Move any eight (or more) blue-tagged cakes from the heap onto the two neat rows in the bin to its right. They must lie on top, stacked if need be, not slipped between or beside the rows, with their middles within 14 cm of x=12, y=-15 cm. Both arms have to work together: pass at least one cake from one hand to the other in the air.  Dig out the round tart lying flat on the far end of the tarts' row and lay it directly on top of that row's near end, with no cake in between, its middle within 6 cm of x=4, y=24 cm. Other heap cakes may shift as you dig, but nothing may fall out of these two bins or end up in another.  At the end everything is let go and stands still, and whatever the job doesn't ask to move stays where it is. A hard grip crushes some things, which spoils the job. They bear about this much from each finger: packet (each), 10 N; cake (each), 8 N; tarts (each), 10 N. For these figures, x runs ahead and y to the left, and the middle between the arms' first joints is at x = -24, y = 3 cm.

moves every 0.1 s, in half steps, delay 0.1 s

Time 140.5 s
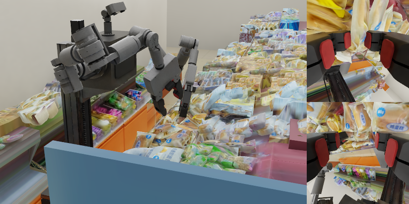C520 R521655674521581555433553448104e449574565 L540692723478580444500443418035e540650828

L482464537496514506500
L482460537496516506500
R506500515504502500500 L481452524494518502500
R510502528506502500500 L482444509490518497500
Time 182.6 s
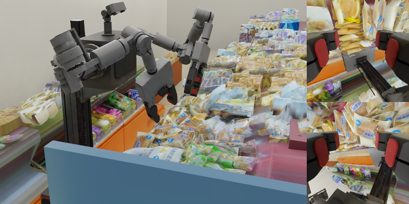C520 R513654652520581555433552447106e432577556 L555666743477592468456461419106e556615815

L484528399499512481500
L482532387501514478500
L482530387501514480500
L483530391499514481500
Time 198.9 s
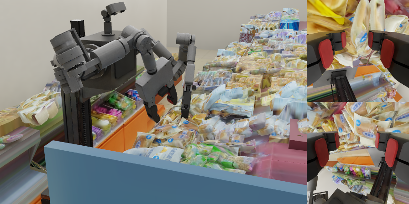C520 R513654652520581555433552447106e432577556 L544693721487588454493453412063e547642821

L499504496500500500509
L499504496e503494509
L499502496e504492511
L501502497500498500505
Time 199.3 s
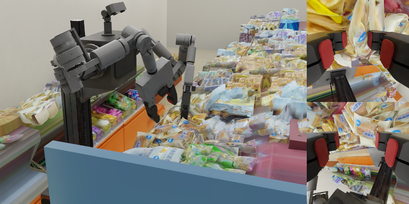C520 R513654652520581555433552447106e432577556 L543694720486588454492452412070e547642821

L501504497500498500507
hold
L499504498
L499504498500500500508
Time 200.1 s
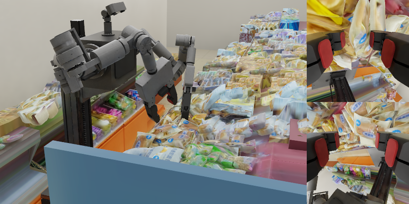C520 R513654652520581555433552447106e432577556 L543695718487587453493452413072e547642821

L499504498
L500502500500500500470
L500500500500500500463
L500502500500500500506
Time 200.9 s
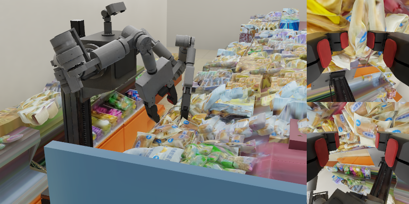C520 R513654652520581555433552447106e432577556 L543695718487587453492452413036e547641822

L500500500500500500507
hold
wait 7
L500492504
L500484511
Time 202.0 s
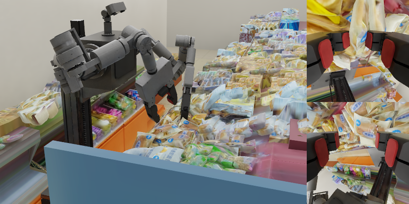C520 R513654652520581555433552447106e432577556 L543695718487587453493452413037e548640822

L499480513
L497480514500500500505
L499480513500500500505
L499480513
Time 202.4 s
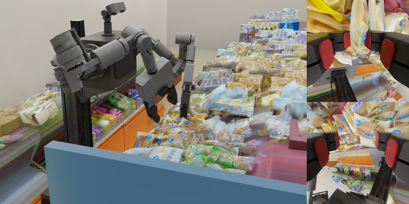C520 R513654652520581555433552447106e432577556 L543691722487588454493453412037e549637825

L498488507
Le504484511
hold
hold
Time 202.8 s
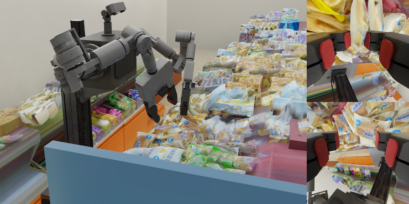C520 R513654652520581555433552447106e432577556 L543689722487588454493453412037e551631829

Le496516489
Le494522483
Le494524483
Le494522483
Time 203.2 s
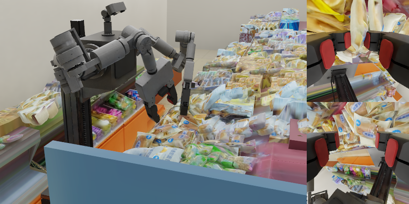C520 R513654652520581555433552447106e433577556 L543689722487588454493453412037e551628831

R506504517503502501500 L493490509499502503500
R511510534504504505500 L484478519498502505500
R521518563507506508500 L479470525498504507500e503450542
R528526588512508510500 L478466527498504507500
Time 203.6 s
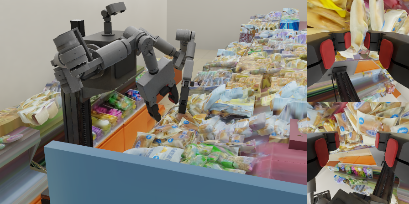C520 R515656660519580557430552451106e438578558 L540685726483587453492452413036e551624836

R535532605514510514500 L480466531498504507500
R537536616514510516500 L480468533498504507500
R538536620516510515500 L487476539498508511500
R536536619516512515500 L493482545496512518500
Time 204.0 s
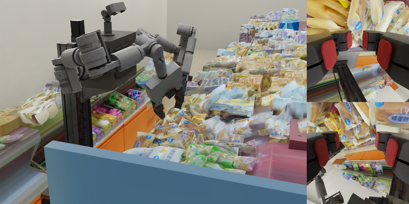C520 R523663683515575565421549462106e453581567 L536679733475585453491450414037e550619842

R538536618514512516500 L500490551495512521500e487488535
R536536621514510516500 L505496554495512521500e489490528
R536536621516510515500 L506500545496510518500
R536536621516510515500 L507504536497508516500
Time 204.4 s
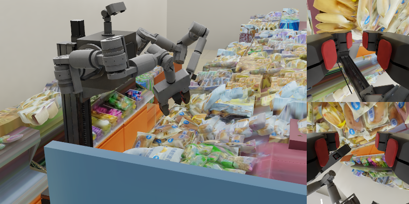C520 R531669705513570571414543474106e467588578 L537678742461579453491446416037e548618847

R528538609511508513500 L506508523498504507500
R523542596510506511500 L506512515
R513534570506504504500e527544550 L505514509
R506530545 L507516506
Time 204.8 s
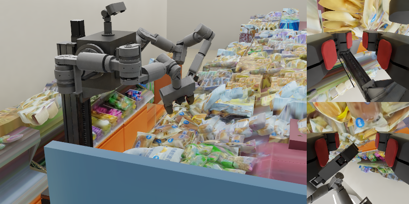C520 R539679728513564576409537484106e477597592 L538680747455577454492445417037e548619848

R503516520 L504510505
R499502509
hold
hold
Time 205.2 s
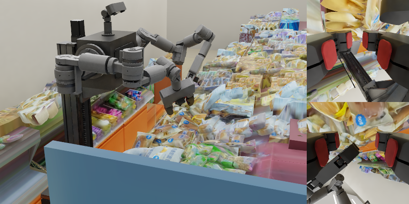C520 R538680731512564576409538483106e479600595 L538681748455577454492445417037e547620848

hold
hold
hold
hold
R500490494493496498500 L510484509500500500540
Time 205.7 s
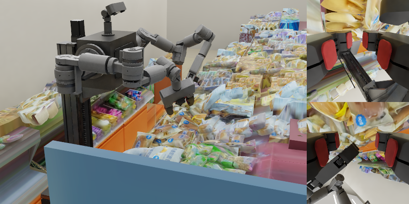C520 R538680731512564576409538483106e479599596 L538681748456577454492445417037e547619849

R500482489488492496500 L520468520500500500540
R501478480479486491500 L539460547503510486540
R499478475472482489500 L556458571507518474531
R501492463468482488500 L569464589511524462509
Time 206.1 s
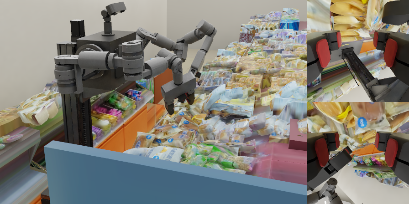C520 R539677727510572568412539472106e480593600 L544675755458580457484447417102e548614849

R500508460467480487500 L575472600514530452500
R499514464469480486500 L573474592512528453500e500474504
R502518465472482487500 L568478586512526457500e496490506
R501522480482488492500 L550486565510520469500
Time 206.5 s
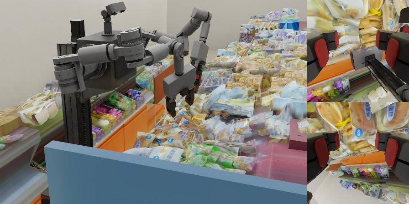C520 R539679719509586550423538449106e481584611 L562669777483595473450468420106e549605850

R502526495492494496500 L533490543507512478500
R504526505 L517496522503506490500
R502528512 L504498505e504510492
R502516510 Le505510490
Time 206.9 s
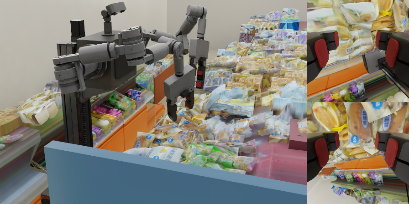C520 R539684719510588547425537446106e482584615 L566667783491597476442476423106e548604852

R500504504e503512503
Re503510501
hold
hold
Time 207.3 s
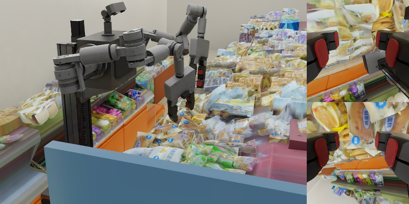C520 R540685720510588547425538446106e482586616 L567667783491597476442475422106e548605851

hold
R500502500
R502504499
R502504499
R503504501
R503504501
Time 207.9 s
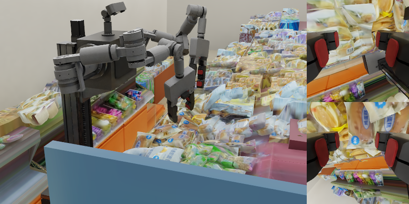C520 R540686720510588547425537446106e483586616 L567667783491597476442475422106e548605851

R503504501
R503504501
hold
R501504502e503516503
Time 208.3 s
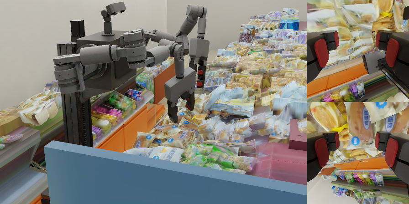C520 R540686720510588547425537446106e483587616 L567667783491597476442475422106e548605851

R503504501e503518503
R503504501
R503504501
R503504503
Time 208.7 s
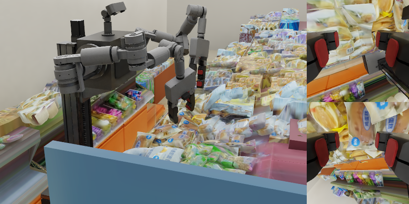C520 R541687720510588547425537446106e483589617 L567667783491597476442475422106e548605851

R503504503
R503504501
hold
R501500502
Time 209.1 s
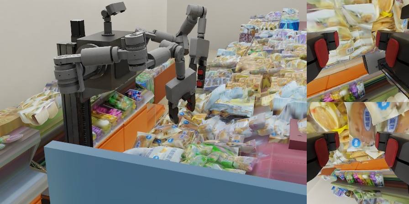C520 R542688720510588547425537446106e483590617 L567667783491597476442475422106e548605851

R503500503
R503502503e503516508
R504500505e503516508
R503500503
